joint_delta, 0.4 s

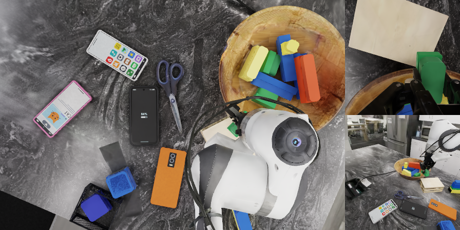R joints -2 -7 5 -129 2 125 31, 513 27 140, 3 3 -100, 50 86 4, 31. Camera 499 204 972, -1 -1 -100, 25 -97 0

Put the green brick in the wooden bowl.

R483605480619481467372469
